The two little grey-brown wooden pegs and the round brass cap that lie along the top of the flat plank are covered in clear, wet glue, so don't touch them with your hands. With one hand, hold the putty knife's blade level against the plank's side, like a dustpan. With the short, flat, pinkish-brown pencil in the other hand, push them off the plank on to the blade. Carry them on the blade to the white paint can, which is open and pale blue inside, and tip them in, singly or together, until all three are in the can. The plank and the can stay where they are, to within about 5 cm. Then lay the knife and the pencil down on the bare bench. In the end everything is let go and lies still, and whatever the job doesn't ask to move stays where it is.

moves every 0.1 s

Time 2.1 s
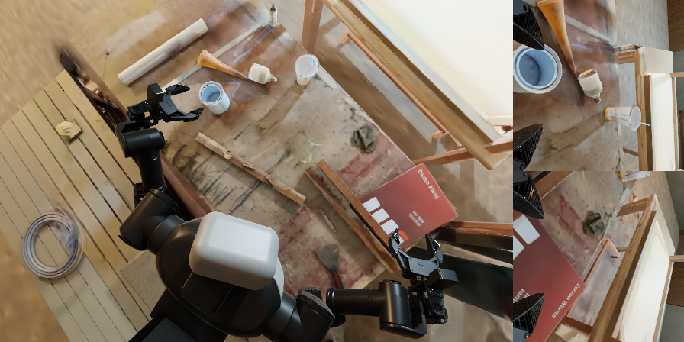C582 R605735221514558580598501483093e520727155 L418733342564560548558503419092e382723234

R495503495498499500464
R491506490495498500464
R481513478489495499469e494490460
R472518468484493499485e491484446
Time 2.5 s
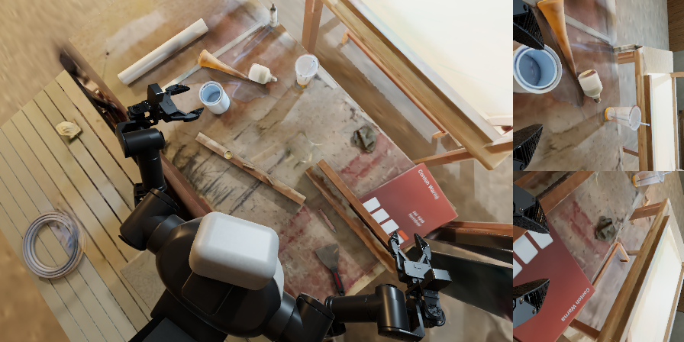C582 R600738215510566575599498488059e519724146 L418733342564560548558503419092e382723234

R464525458479491499500
R459526456478490499500
R458527455478490499500e481469444
R459527455478490499500e482462443
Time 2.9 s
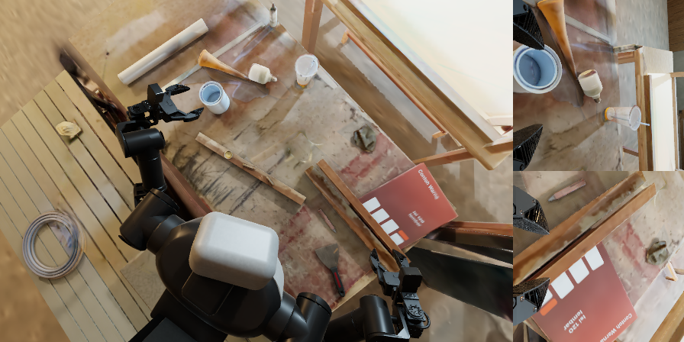C582 R585748197504585552600494502057e512714126 L418733342564560548558503419092e382723234

R458530453478490499500
R459531455479490499500
R460535458479491500500e488458462
R461537460480491500500e495456465
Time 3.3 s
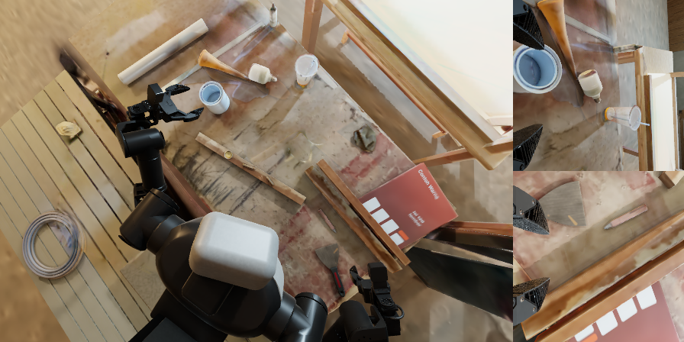C582 R572759181502596529599493515057e506701111 L418733342564560548558503419092e382723234

R460541460481490501500
R462544463482492501500
R467543469485493501500
R471541474488494501500
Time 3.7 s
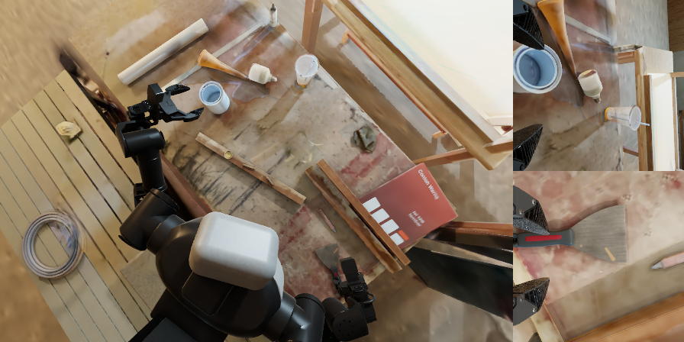C582 R558778165502600502596497528057e505691104 L418733342564560548558503419092e382723234

R480530482491496501500
R486520489495497501500
R495509496
R498503498
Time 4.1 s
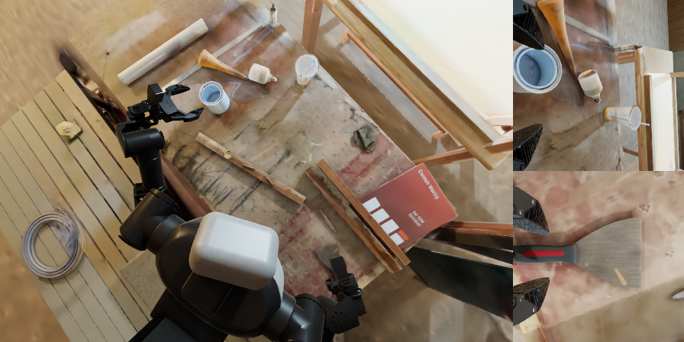C582 R553785161502600496595500532057e505691104 L418733342564560548558503419092e382723234

hold
hold
R498504502499500500493
R496507504499500500493
R495511505500500501495
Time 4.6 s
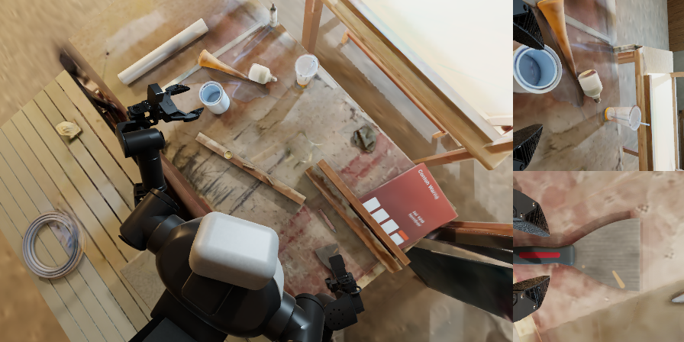C582 R552787162502600495595500532052e505692104 L418733342564560548558503419092e382723234

R497514504
R499512502
R499508502
R500504501500500500460
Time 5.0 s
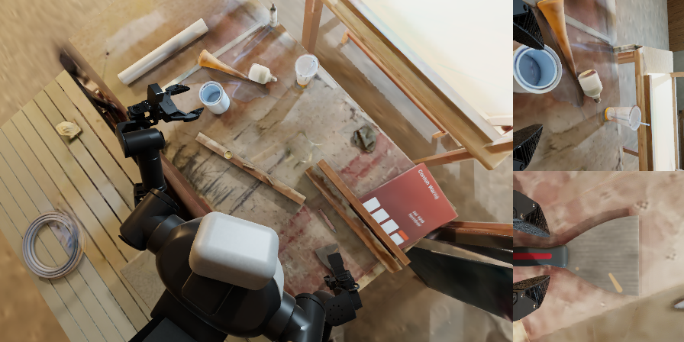C582 R552791162501600495595501532047e505694106 L418733342564560548558503419092e382723234

R500501501500500500460
R500500500500500500460
R500500500500500500471
R500500500500500500471
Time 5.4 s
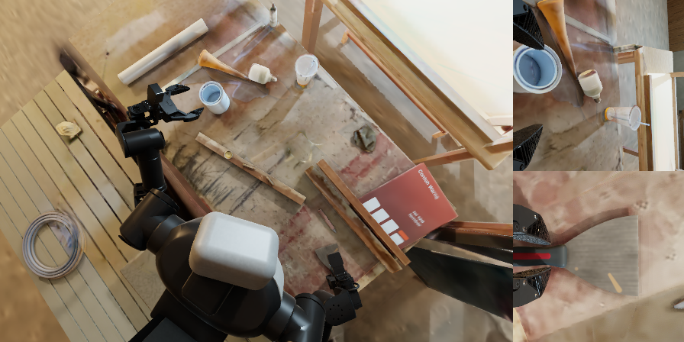C582 R552791162501600495595501532030e506694106 L418733342564560548558503419092e382723234

R500500500500500500471
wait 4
R501493504
R501486508
R504471522501496499490
R504460532501493500490
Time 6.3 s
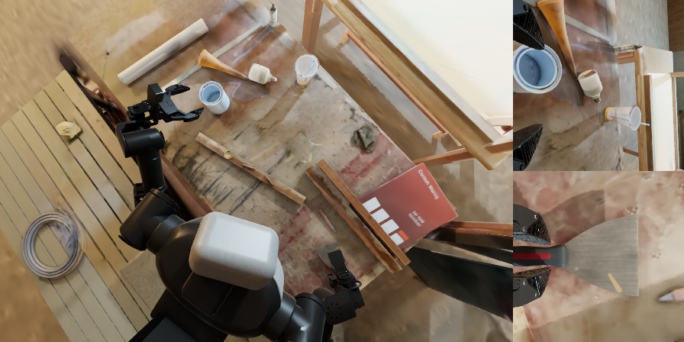C582 R552782167501600494594501534030e511695107 L418733342564560548558503419092e382723234

R506459548502485499490
R506464558502479499490
R505474565501474500490e571517532
R506482569501471499490e572515542
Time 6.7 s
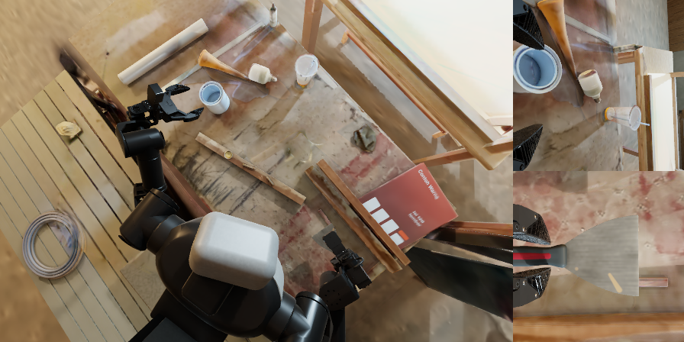C582 R553770190502600495579502562030e533700116 L418733342564560548558503419092e382723234

R504487569501469498490
R500488570501468499490
R495489569501468500490e561497560
R495489569501468498490
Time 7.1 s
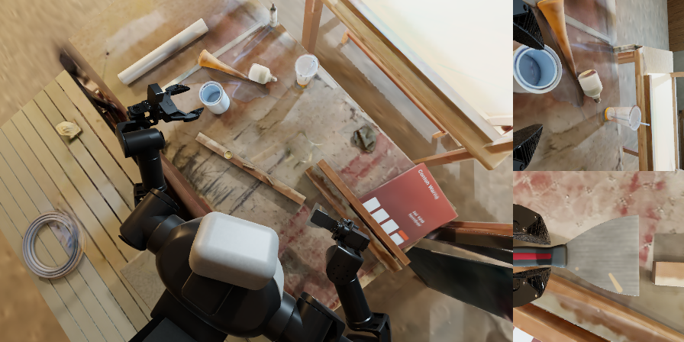C582 R550766218504600497542502591030e556703139 L418733342564560548558503419092e382723234

R489491568501468498490
R483492568501468499490
R478494565501468499490
R475495564501468499490
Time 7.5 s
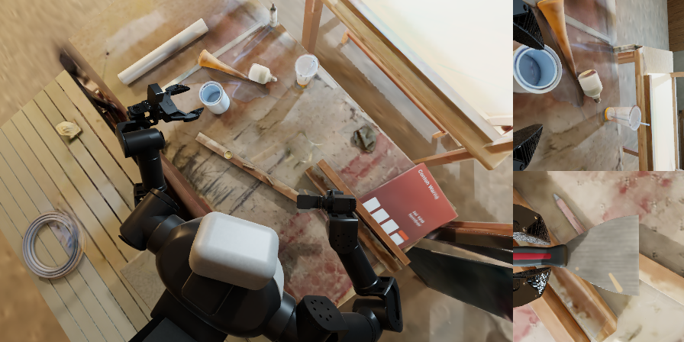C582 R543764241505600499501501600030e563706160 L418733342564560548558503419092e382723234

R469498560501469500490
R467499559501470500490e501493563
R463501557500470500490e499487566
R465500557501470498490
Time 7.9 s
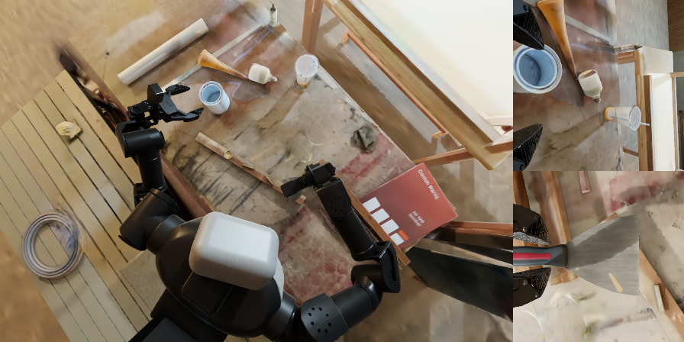C582 R526764267504600502451500587030e561704189 L418733342564560548558503419092e382723234

R463502556501470499490
R463504555500471499490
R471516547500476499490e481476557
R478527538500481499490e479477547
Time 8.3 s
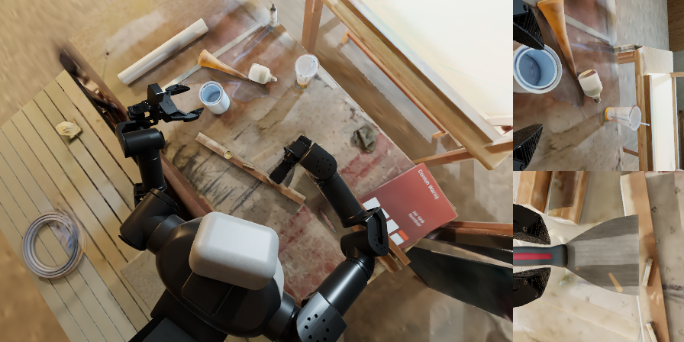C582 R510769288502600505421499561030e552698212 L418733342564560548558503419092e382723234

R493539522499488498490
R497544514500494499490
R501541506499497499490
R499534503
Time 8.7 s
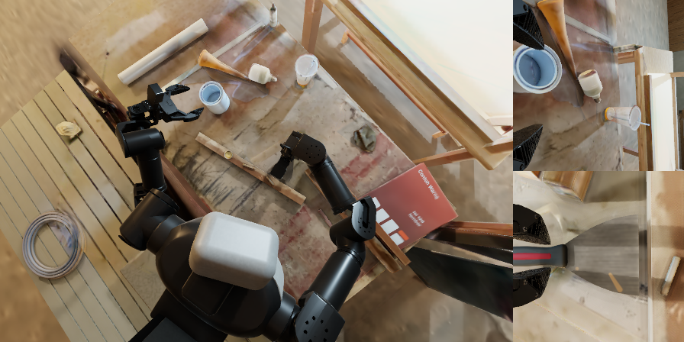C582 R508786294503600505415500553030e545696221 L418733342564560548558503419092e382723234

R500522502
R500513499
R500506500
R499502500
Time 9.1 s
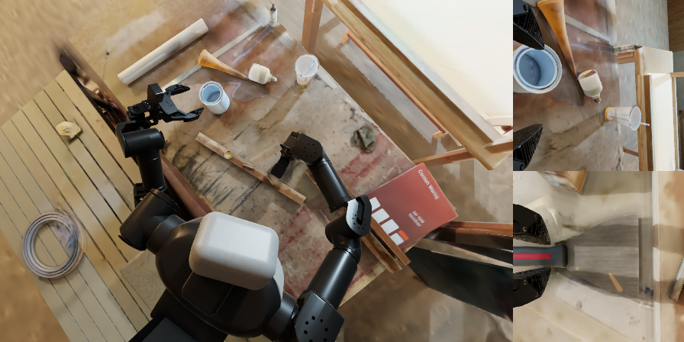C582 R508790294503600505415500553030e542697222 L418733342564560548558503419092e382723234

R499502499
R500502499
R500502499
R500502499
R500502499
R500502499
R500502499500499500527 L506502497501504502464
R500501499500499500527 L511504494503509503464
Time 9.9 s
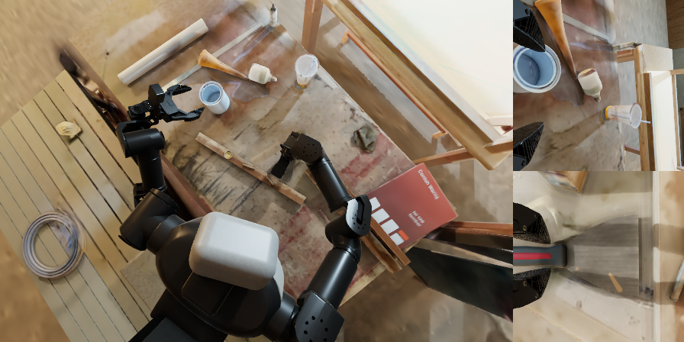C582 R508790294503600505415500552039e542697222 L419733342565560547554506416080e381723234

R500500499500500500523 L521508488505516505469
R500499500500500500510 L526512484505521507484
R500491498 L534515479506526509500e478489502
R500483497 L537516478508529511500e477487507
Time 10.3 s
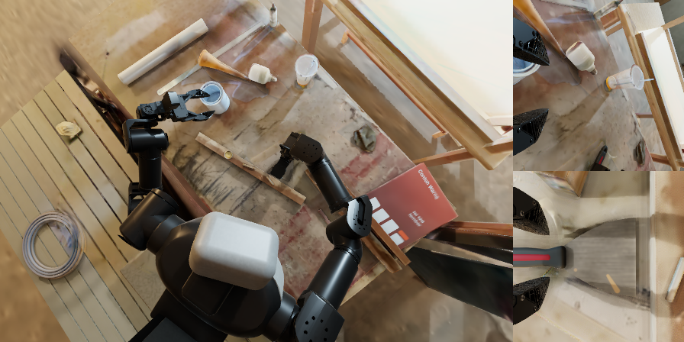C582 R508788293503600504415501552056e544697221 L432737335571563530523520405057e376720235

R499463494500502502500 L538518476508530512500
R499447491501504503500 L538518477508530511500
R505446480502512508482 L538518477508531511500
R509453468501519512482 L538517477509531511500
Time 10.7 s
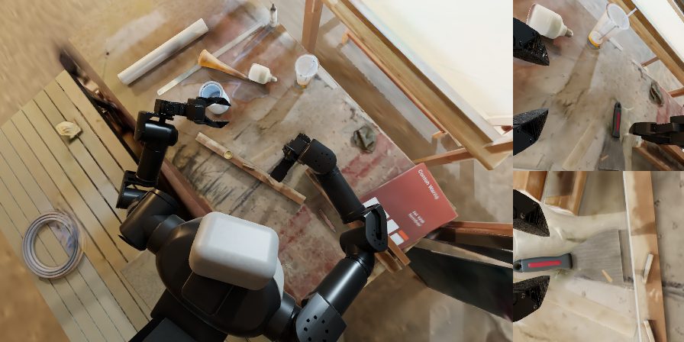C582 R509769286496600504423494564048e554697210 L448743326569572508476532408057e370715243

R517475456500524515487e540506438 L539515478509530511500
R517490452500527518495e536506428 L539515478509530511500
R522499447499529518500 L539515478509531511500
R520499448500529518500 L539515478509531511500e512484548
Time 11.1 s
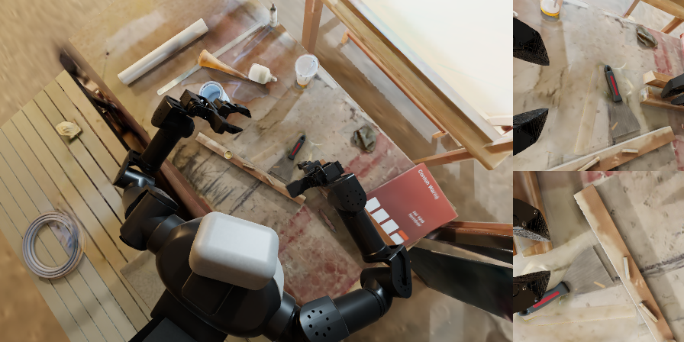C582 R517764267473596510459479589039e568698181 L464749317556582490435536433057e372711259

R521500448500529518500 L539515479509531511500e520485548
R522500448499530518500 L538515479509531511500
R523502448498530517500 L538517479509531511500
R523504449498529517500 L540519479509531511500
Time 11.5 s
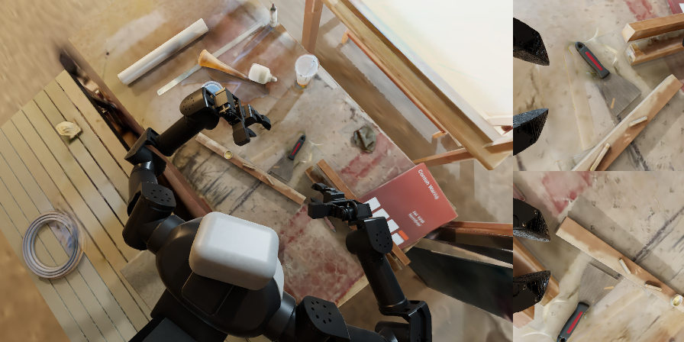C582 R526764248456586526509475596039e573686150 L479756308534592481408529474057e385707276

R524510449498529517500e503445444 L542524478509531510500e553495531
R526515450498529517500e502442460 L542527478509530510500e556492527
R527524450497529517500 L539533479509530511500
R530531449496529517500 L541536478509531511500
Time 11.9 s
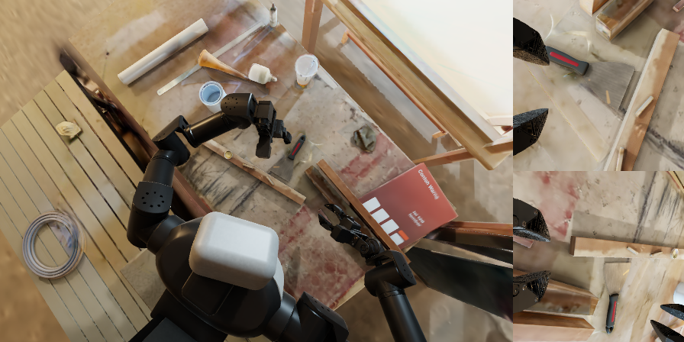C582 R535768233450574545549481585039e575667135 L493767301515597483403517515057e405706285

R528536452497528516500 L537538480508528510500
R527539455497526515500 L534537482507526509500e566485503
R517529468497518511500 L522527488506518507500e548485502
R511520479497511507500 L513517495505511505500
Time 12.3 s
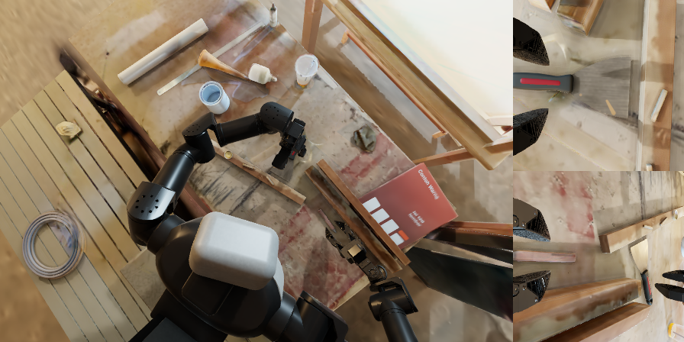C582 R546781217454566560578498562039e573667132 L507781294498600491413503549057e430702286

R505507494500505503500 L505509498502505503500
R501504497 L501502499
hold
hold
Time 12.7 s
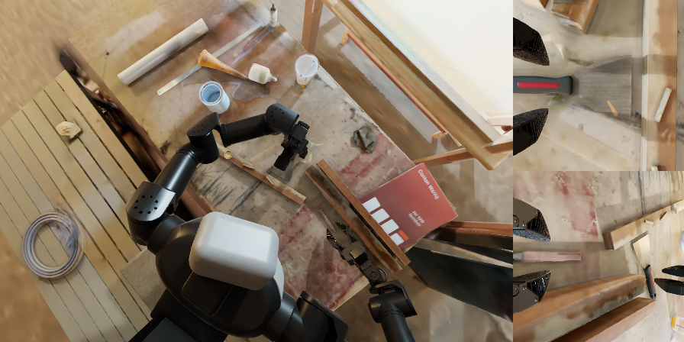C582 R547783215455564562581500559039e572669131 L508783294495600493415500553057e434701286

hold
R501504499500500500493 L500505499500500500493
R502509498500501500493 L501510498500500500493
R502513498500501500495 L500516497500500500495
R501516498 L499519497
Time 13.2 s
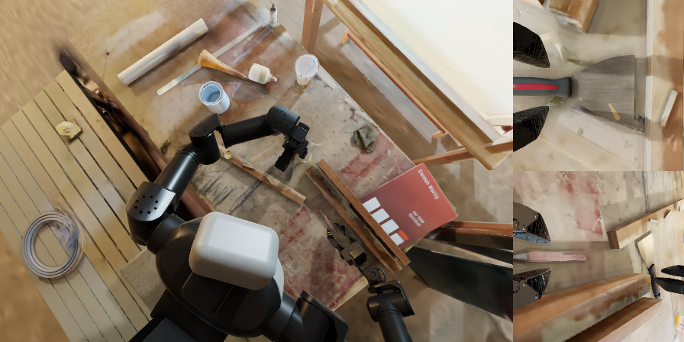C582 R547787214455564562581500558033e571673131 L509787293496600493415500553051e435701285

R501513500 L498516497
R501508501 L499510498
R501503501501500500467 L500505498500501500460
R501500501501499500467 L499502499500501500460
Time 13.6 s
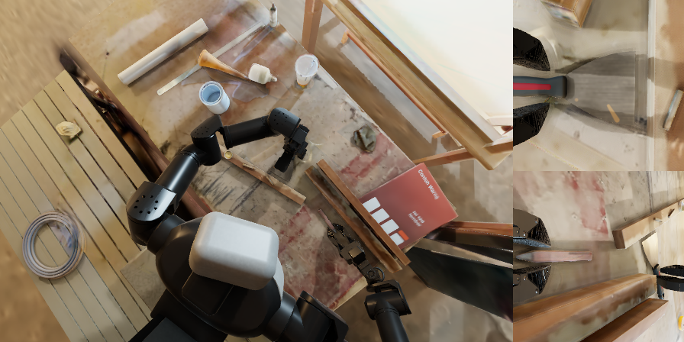C582 R547790214455564563581500558019e570676130 L508790293496600493415500553036e436702284

R500500500500499500478 L500501499500500500460
R501500501500500500485 L500501500500500500471
R501500501500500500485 L500501500500500500471
R501500500500500500485 L500501500500500500471
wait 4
R499493501 L499500500
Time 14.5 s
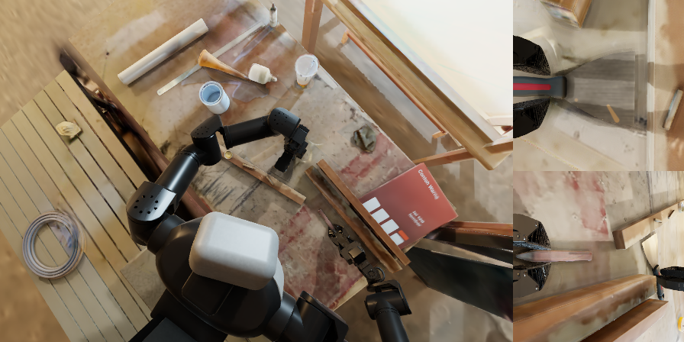C582 R548790214455564562581500559016e570675131 L508790293496600493415500553030e436702284

R497486501 L499499500
R489473503500499500490 L499497500
R481464506499498500490 L499495500
R466469516499496500490 L498494500
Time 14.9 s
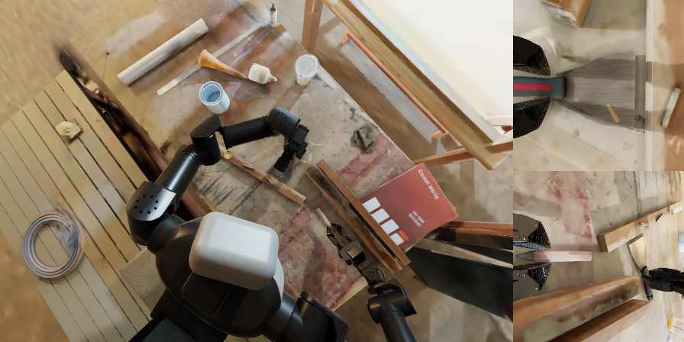C582 R545780216455565562581500559016e573666132 L508790293495600494415499553030e436702285

R454479524499495500490 L498493501
R446487533501494500490 L496494501
R446493538501494500490 L495495501
R445495539501494500490 L494497501
